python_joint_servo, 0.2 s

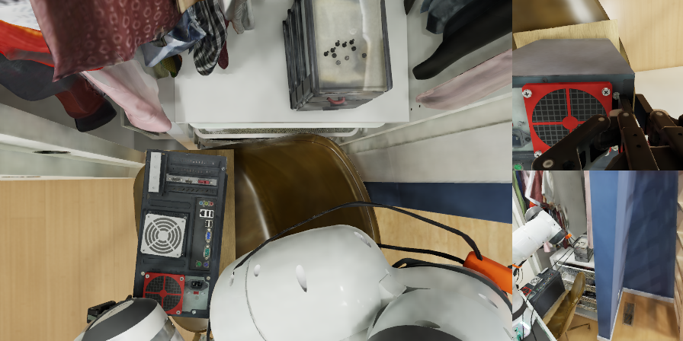R joints 6 69 56 -139 -106 125 129, 61 398 -87, 6 2 -100, -27 96 0, 12. Camera 372 317 731, 5 -7 -100, 37 -93 8
arm.servo_j([0.101, 1.198, 0.970, -2.425, -1.854, 2.190, 2.257])
arm.gripper.move(0.012)

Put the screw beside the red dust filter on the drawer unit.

arm.servo_j([0.107, 1.195, 0.971, -2.420, -1.849, 2.182, 2.250])
